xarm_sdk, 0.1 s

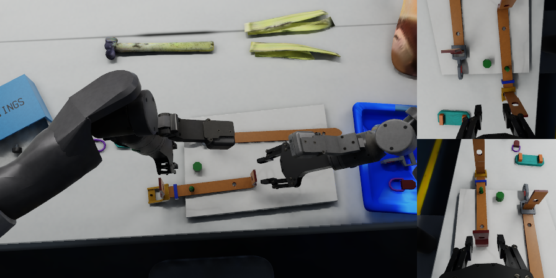R 417 -125 118, -5 82 -58, 100 6 1, 38. L 446 64 174, 1 -16 -99, -100 -1 -1, 33. Camera 279 3 850, 28 -2 -96, -6 -100 0
right.set_servo_cartesian([416.9, -124.6, 117.6, 179.5, -54.8, 94.0])
right.set_gripper_position(441)
left.set_servo_cartesian([446.2, 63.9, 174.4, -179.2, -9.3, -89.5])
left.set_gripper_position(385)

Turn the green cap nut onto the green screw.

right.set_servo_cartesian([413.9, -131.2, 89.0, 180.6, -56.3, 93.0])
right.set_gripper_position(452)
left.set_servo_cartesian([447.5, 46.9, 155.9, -179.8, -5.4, -90.1])
left.set_gripper_position(399)
